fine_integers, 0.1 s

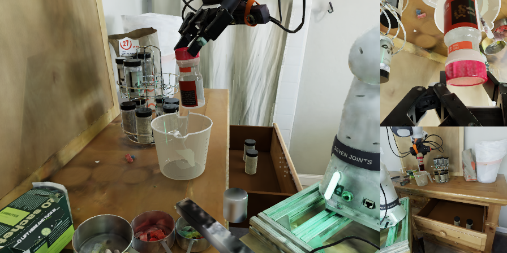R 268 289 269, -1 67 -74, -100 5 6, 52. Camera -244 639 348, 76 -53 -38, -58 -82 0
26847,28867,26890,-17366,18750,7280,5204

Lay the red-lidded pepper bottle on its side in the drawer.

30570,22115,26465,-15664,22203,6636,1219
